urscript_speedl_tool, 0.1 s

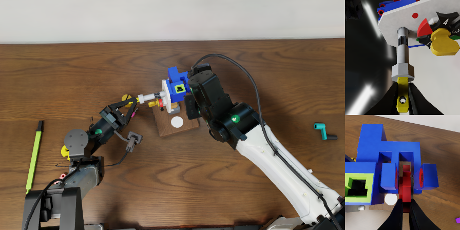R 69 678 338, -19 72 66, 96 1 27, 7. L -109 684 317, 70 -11 70, -8 97 24, 11. Camera 932, 0 93 38, 100 0 0

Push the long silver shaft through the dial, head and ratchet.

speedl(in_tool([0.000, 0.000, 0.000, 0.00, 0.00, 0.00]), a=5) # right
rq_move(255) # right
speedl(in_tool([0.000, 0.000, 0.000, 0.00, 0.00, 0.00]), a=5) # left
rq_move(255) # left
